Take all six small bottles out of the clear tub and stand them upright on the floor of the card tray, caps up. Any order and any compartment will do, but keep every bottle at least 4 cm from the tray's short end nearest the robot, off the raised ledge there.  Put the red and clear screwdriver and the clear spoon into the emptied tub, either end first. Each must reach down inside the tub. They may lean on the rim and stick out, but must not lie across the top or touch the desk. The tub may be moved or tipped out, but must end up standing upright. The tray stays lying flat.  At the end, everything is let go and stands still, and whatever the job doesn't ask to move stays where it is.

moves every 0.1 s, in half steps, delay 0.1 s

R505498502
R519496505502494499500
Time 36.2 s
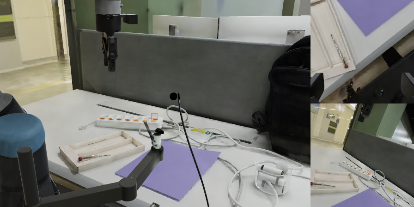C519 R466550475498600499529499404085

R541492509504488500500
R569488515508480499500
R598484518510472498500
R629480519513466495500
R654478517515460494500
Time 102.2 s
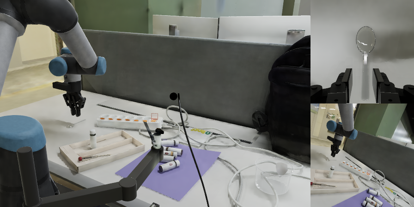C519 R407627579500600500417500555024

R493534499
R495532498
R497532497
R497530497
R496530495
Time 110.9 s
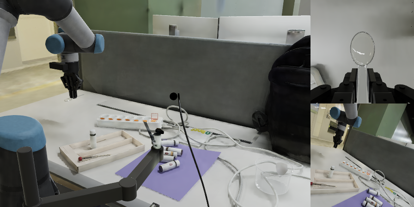C519 R406605579500600500417500556011

R636508505494532511490
R693512501492546516490
R749516491489560522490
R709516488492550516490
R744518474491560521490
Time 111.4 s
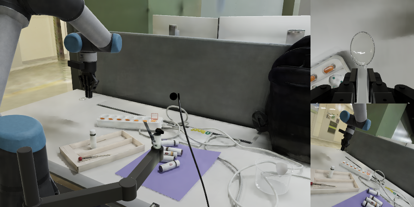C519 R428605580494600498428497569011

R781518452491570525490
R730518455491558521490
R774518431491570525490
R705516442493552520490
R754514413493566525490
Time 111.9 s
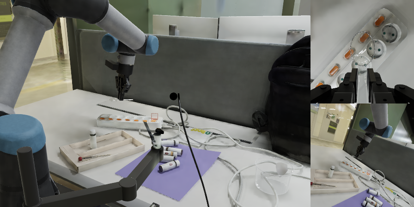C519 R465606574482598498454493589011

R693514428495550519490
R748512392495566526490
R689512412498552520490
R743510370498568527490
R686510396500552522490
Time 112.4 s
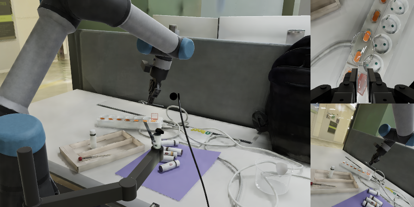C519 R499606562471596503484492598011

R735508350501570528490
R680508379500554522490
R723506331502570527490
R667506365502554521490
R705504315504568526490
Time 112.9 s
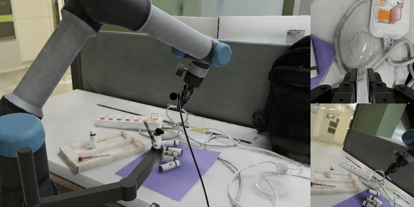C519 R530606543463592514516491598011

R654504355502552521490
R686502305504566526490
R639504348504552520490
R663502301507564523490
R674498265509572527490
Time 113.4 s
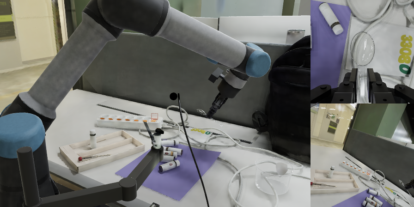C519 R559604515459586530549493587011

R640500302509560522490
R642498276510566524490
R633498266512566523490
R599500315509552518490
R592500309509552518490
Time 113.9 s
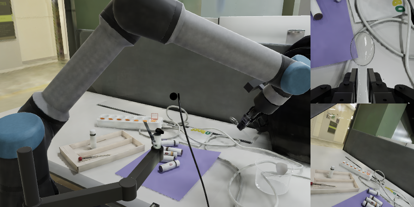C519 R579603486463580546574495568011

R580500320509548516490
R569500336509544516490
R552502368507534512490
R533504411506524508490
R519508447503514507490
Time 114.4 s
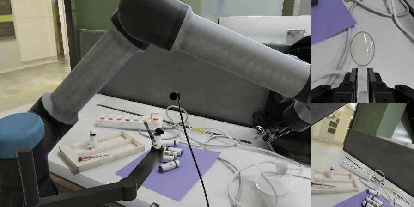C519 R592601459470575558588499547011

R508510473502508504490
R504510488
R500510496
R499510498
R497510499
